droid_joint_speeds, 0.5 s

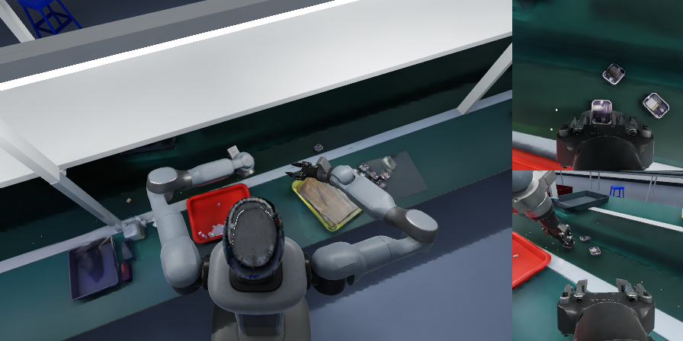R joints 0 24 -52 96 61 -12 -22, 549 -157 121, 47 67 -57, 82 -58 0, 53. L joints -19 -66 73 -81 -146 -9 -72, 599 127 27, 39 23 -89, 51 -86 0, 38. Camera -168 -18 1362, 50 2 -87, 0 -100 -2

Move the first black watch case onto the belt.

[0.00, 0.00, 0.00, 0.00, 0.00, 0.00, 0.00, 0.48, 0.00, -0.04, 0.06, 0.05, -0.03, -0.02, 0.05, 0.72]
